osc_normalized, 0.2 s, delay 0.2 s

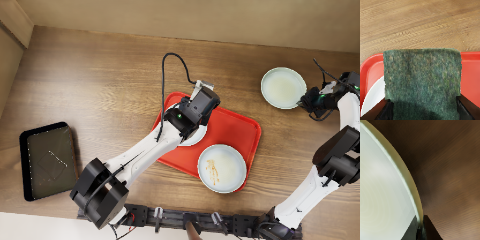R 476 -406 45, 31 27 -91, -61 -68 -40, 3. L 380 8 166, 61 -15 -78, -26 -97 -1, 45. Camera 74 51 924, 31 2 -95, 9 -100 1

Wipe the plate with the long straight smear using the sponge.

[-0.004, 0.000, -0.007, 0.003, -0.004, 0.007, 1.00, 0.000, 0.000, 0.000, 0.000, 0.000, 0.000, 0.26]
